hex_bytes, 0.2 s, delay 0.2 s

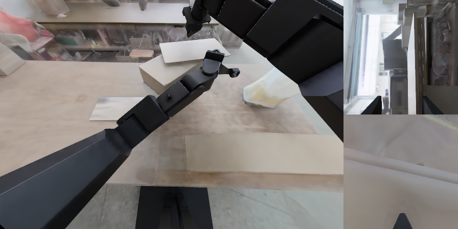R 80 200 551, -21 87 45, 91 0 42, 0. L 191 234 437, 41 0 91, 0 100 0, 35. Base. Camera 526, 0 86 50, 100 0 0

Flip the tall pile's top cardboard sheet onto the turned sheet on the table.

7F781E7F67FA801807FFF800800800800800800A6D800800800
